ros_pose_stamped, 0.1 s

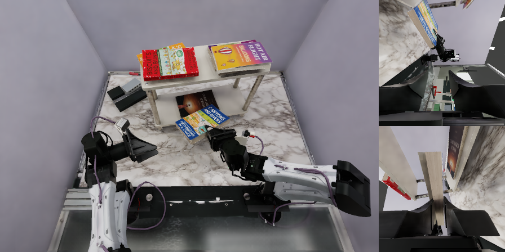R 239 -48 194, 94 25 -23, -22 -8 -97, 23. L 138 168 247, 41 -91 -6, -5 -9 99, 55. Camera -110 43 851, 49 -1 -87, -1 -100 0
right_pose: {position: {x: 0.2387, y: -0.0477, z: 0.1939}, orientation: {x: -0.627, y: 0.471, z: -0.384, w: 0.487}}
right_gripper: {position: 0.0228}
left_pose: {position: {x: 0.1384, y: 0.1679, z: 0.2471}, orientation: {x: 0.718, y: 0.122, z: 0.171, w: 0.664}}
left_gripper: {position: 0.0555}

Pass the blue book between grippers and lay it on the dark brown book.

right_pose: {position: {x: 0.2476, y: -0.0659, z: 0.2004}, orientation: {x: -0.580, y: 0.524, z: -0.427, w: 0.455}}
right_gripper: {position: 0.0000}
left_pose: {position: {x: 0.1376, y: 0.1683, z: 0.2382}, orientation: {x: 0.718, y: 0.149, z: 0.137, w: 0.667}}
left_gripper: {position: 0.0551}
